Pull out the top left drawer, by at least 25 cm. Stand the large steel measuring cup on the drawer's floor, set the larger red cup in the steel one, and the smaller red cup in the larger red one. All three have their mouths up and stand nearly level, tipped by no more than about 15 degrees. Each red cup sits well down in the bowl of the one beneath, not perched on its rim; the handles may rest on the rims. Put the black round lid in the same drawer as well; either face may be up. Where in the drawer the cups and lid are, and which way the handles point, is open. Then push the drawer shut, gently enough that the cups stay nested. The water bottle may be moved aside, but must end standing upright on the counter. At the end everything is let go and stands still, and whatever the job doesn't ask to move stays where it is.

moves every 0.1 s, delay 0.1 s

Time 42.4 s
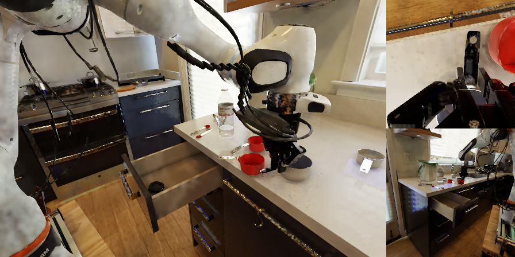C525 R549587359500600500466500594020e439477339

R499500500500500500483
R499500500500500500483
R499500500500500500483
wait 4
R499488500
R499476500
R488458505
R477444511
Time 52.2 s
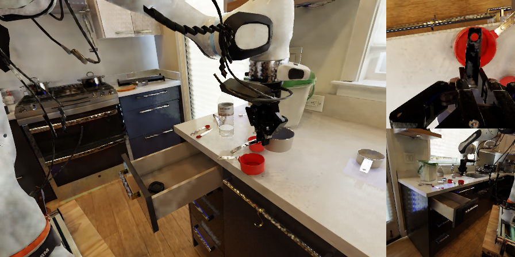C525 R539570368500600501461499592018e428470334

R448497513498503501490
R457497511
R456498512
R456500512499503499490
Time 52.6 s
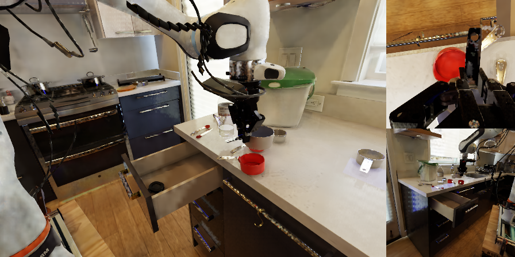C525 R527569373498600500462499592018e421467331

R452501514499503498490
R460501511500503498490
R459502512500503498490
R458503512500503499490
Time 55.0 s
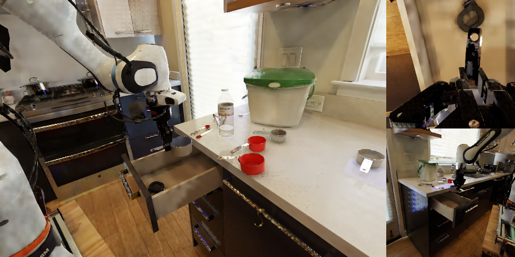C525 R465590402500600499462500593018e401462323

R476539512500504500490
R479534510500504501490
R483538509500503501490
R486541508500504501490
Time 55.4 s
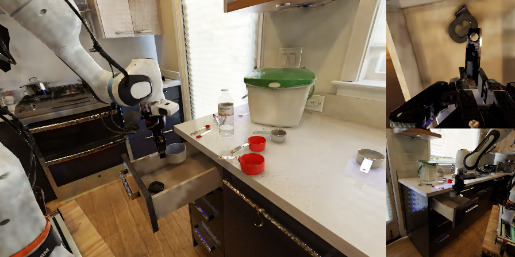C525 R458599404500600500463501593018e404463328

R487546507500504501490
R489538506500504501490
R492538505500503501490
R495534504500503501490
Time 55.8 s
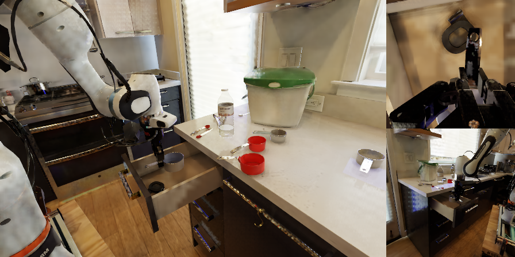C525 R455610406500600500463500593018e408464335

R497532503500504500490
R497529502500504500490
R497525502500503500490
R497521502
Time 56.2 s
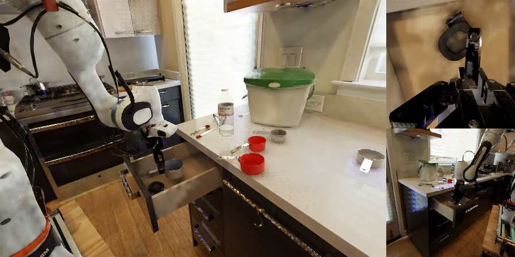C525 R455618406500600500463500593018e412467342

R498517502
R498514502499503500490
R499513502499503500490
R499512502499503500490
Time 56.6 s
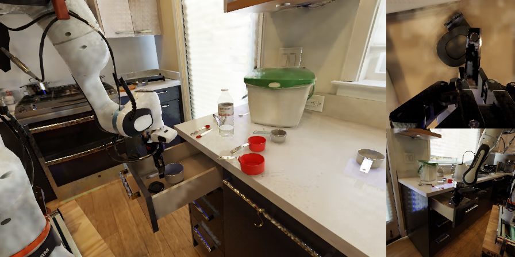C525 R454623406500600500463500593018e415469345

R500513503
R501510503
R501507503
R501505503
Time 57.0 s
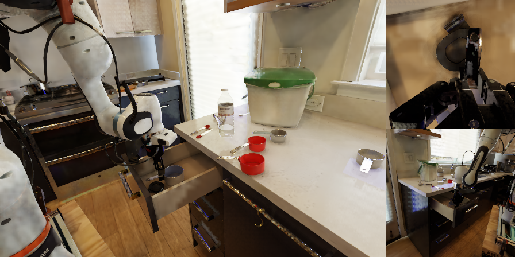C525 R454626406500600500464500593018e416470347

R502503504
R502503504
R502502504
R501503502
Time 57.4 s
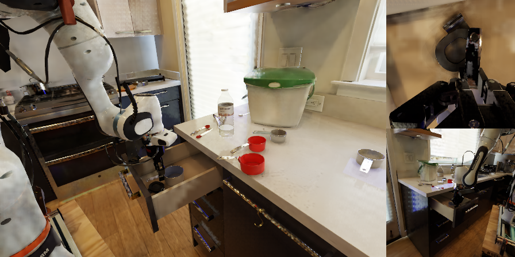C525 R454626406500600500464500593018e416470348

R502502500
R502502499
R502500499
hold
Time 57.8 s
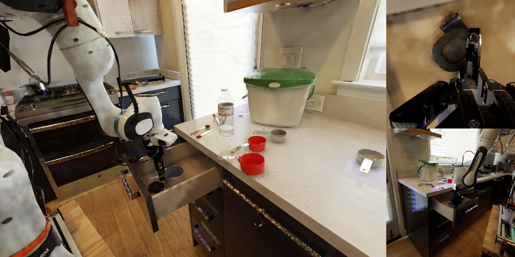C525 R454627407500600500466500594018e416471349

hold
hold
hold
hold
hold
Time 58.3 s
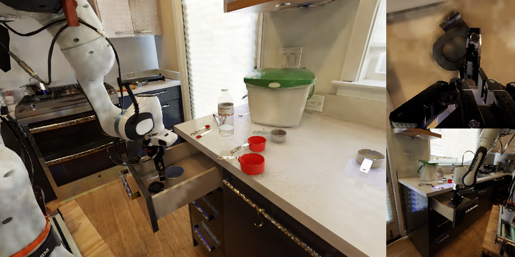C525 R454627407500600500466500594018e417471349

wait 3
R499499499500500500533
R499499499500500500533
R499499499500500500532
R499499499500500501522
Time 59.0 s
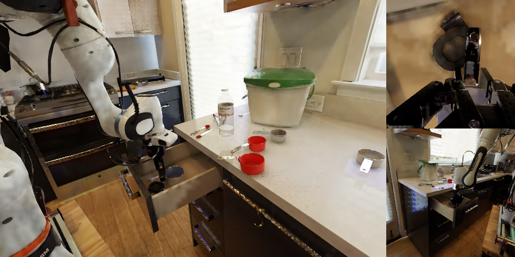C525 R454627407500600500466500594033e417471349

R499499499500500501513
hold
hold
hold
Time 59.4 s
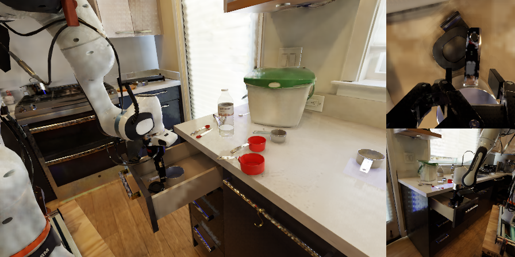C525 R454627407500600500466500594051e417471349

hold
hold
hold
hold
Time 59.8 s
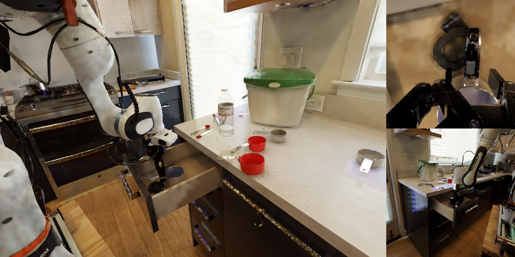C525 R454626407500600500467500594051e416471349

hold
R501489499
R501478499
R513460494500505499500
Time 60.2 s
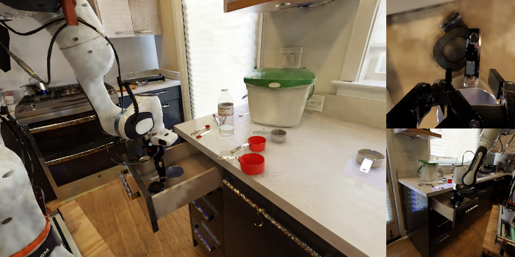C525 R454626407499600499466500594051e416470347

R524447490501510499500
R539443482501516499500
R551444477501521499500
R557449473500523499500
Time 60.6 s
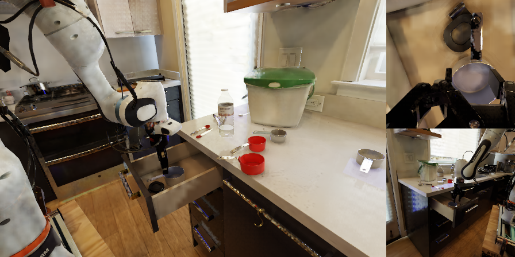C525 R461613404499600500474500596051e412466338

R560455473500523499500
R555464477500521499500
R549471481499519499500
R544477484499517500500
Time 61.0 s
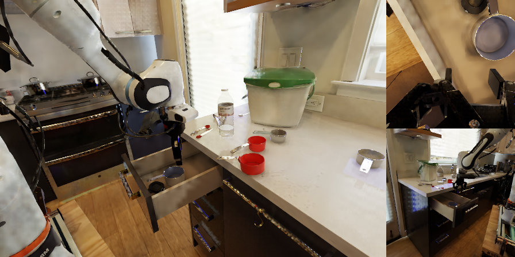C525 R477598395499600501493499600051e409463329

R532485490498513500500
R533486490499513499500
R536485489499514499500
R542483486499515499500
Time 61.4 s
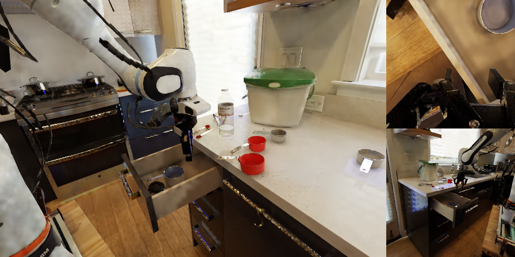C525 R487592391499600501506499600051e409463327

R535487488498512499500
R537488488498513500500
R539488488498514500500
R545487486498515500500
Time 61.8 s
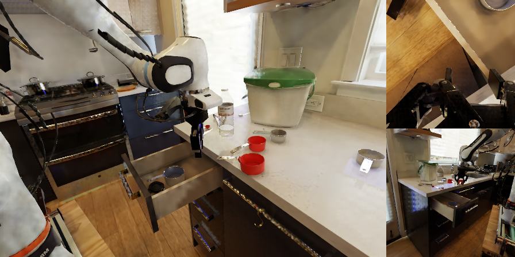C525 R496586387499600502516498599051e410463326

R538492490498513499500
R540494489498513500500
R541495489498514500500
R543494489498514500500
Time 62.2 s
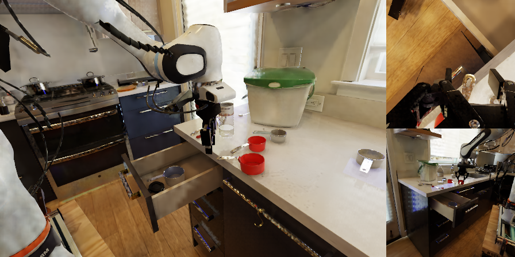C525 R505581382500600502527498596051e412464326

R541496490498513500500
R537498492498512500500
R532501494498510500500
R529503495497509500500
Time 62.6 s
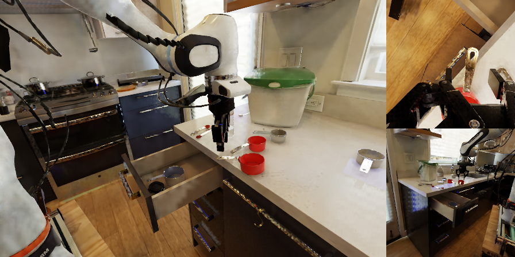C525 R514577378500600502536498593051e415464328

R526504496497508500500
R523504497498508500500
R521505497498507500500
R519505497498507500500
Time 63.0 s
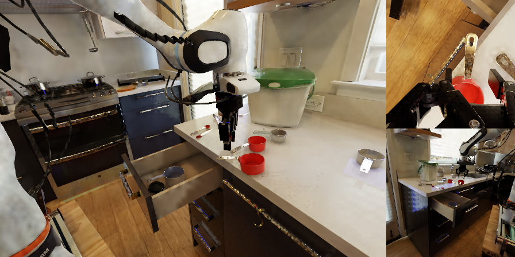C525 R519576377499600502540499591051e418465329

R519505497498506500500
R519505497498506500500
R517505498498506500500
R514506499498505500500
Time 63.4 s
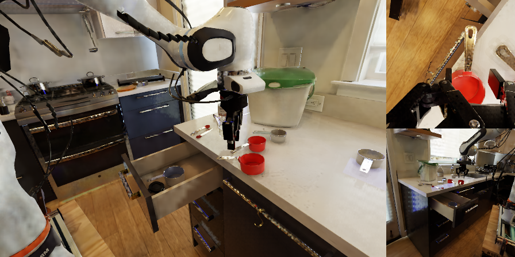C525 R522575376499600502543498590051e419466330

R512507500497504500500
R510508501497504499500
R510508501498504499500
R510508501498504499500
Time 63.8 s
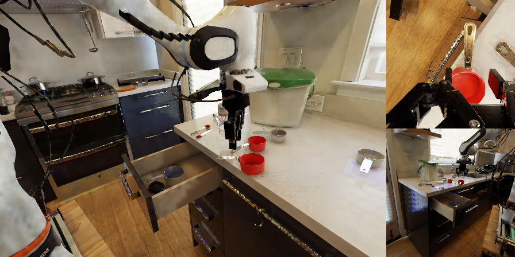C525 R523574375499600502544499590051e420466330

R509508501498503499500
R508506501
R505504501
R503501501
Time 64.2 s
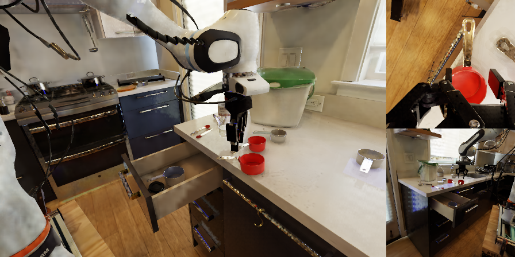C525 R524576375498600501547500588051e422467332

hold
R500498499
R500498499
R499498499
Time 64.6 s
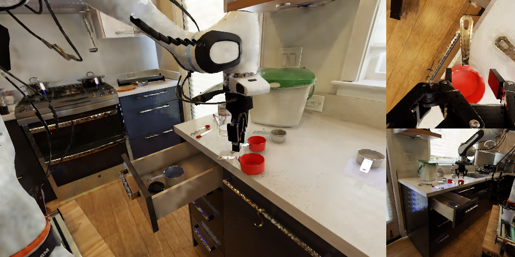C525 R525577376499600500547500588051e422467332

R498499499
R498499499
R497499499
R497499499
R497499499
R497499499
R497500499
R497501499
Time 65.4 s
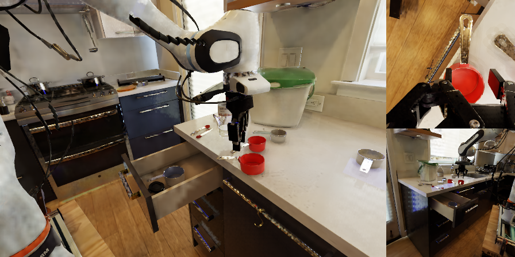C525 R526576376500600500547500588051e422467332

R497501499
hold
hold
hold
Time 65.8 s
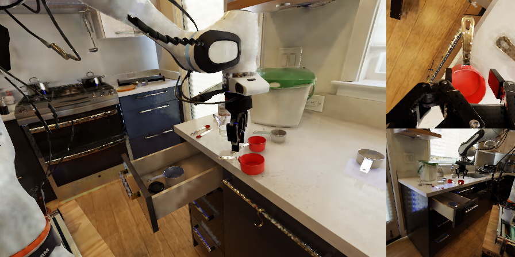C525 R525576375500600500547500588051e422467332

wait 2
R497507504
R492515508
R492522508
R493525507
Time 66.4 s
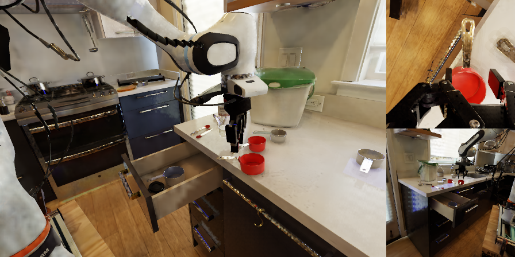C525 R524578376500600500547500588051e422467332

R497524505
R500522504
R502518504
R502515504
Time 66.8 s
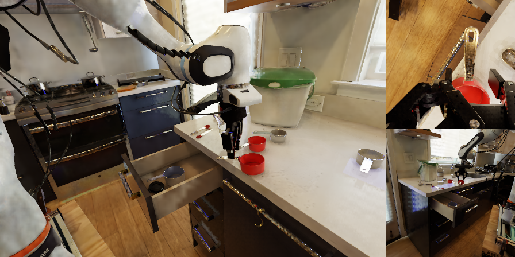C525 R522584377500600500546500589051e422467333

R502514504
R502514505
R502514505
R502515505
